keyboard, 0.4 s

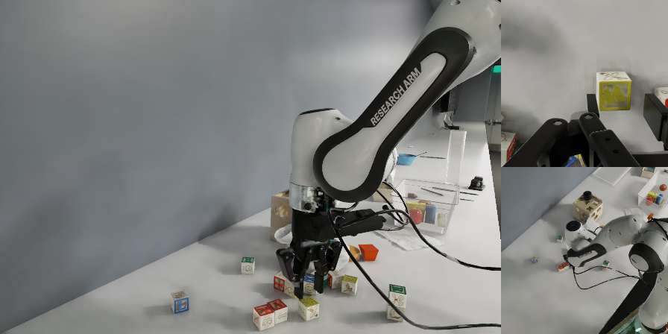R 121 356 596, 1 100 0, -90 1 -44, 43. Camera 413, 0 19 98, 100 -2 0

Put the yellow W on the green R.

> a2 f27 w1 q1
